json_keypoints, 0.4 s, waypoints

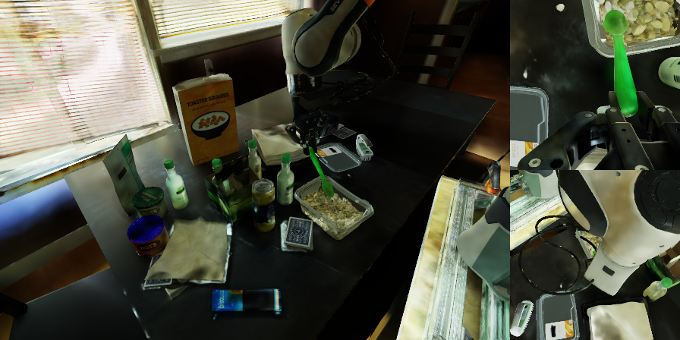R 455 -87 142, -22 6 -97, 48 87 -6, 22. Camera 197 499 544, 50 -62 -60, -80 -60 -5
{"arm": {"points": [481.1, -93.7, 259.3, 444.4, -105.2, 143.6, 464.8, -68.2, 141.2]}}

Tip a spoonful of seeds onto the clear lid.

{"arm": {"points": [482.8, -94.8, 259.7, 450.1, -96.3, 143.9, 459.8, -78.8, 142.6]}}
